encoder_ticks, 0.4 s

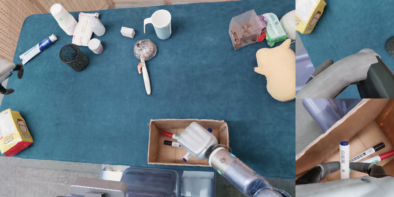R joints -12 -75 50 -119 -66 -15 -78, 211 -192 91, -33 9 -94, 56 82 -12, 15, tips -10 101 110, -31 117 141, -34 76 91, -46 75 79, -60 76 58. L joints -60 -26 22 -118 62 42 16, 363 405 239, -9 3 -100, 97 -24 -10, 39, tips 3 93 118, 20 133 140, 25 79 87, 42 76 78, 55 79 64. Camera 161 -191 859, 27 21 -94, 11 -98 -18
1908,1190,2616,699,1302,1881,1165,15,-10,101,110,-31,117,141,-34,76,91,-46,75,79,-60,76,58,1360,1758,2297,705,2750,2528,2227,39,3,93,118,20,133,140,25,79,87,42,76,78,55,79,64

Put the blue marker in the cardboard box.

1917,1146,2580,731,1277,1899,1150,0,-11,101,111,-31,117,141,-34,76,91,-46,75,79,-60,76,58,1360,1758,2297,705,2750,2528,2227,44,3,93,118,20,133,139,25,79,87,42,76,78,55,79,64
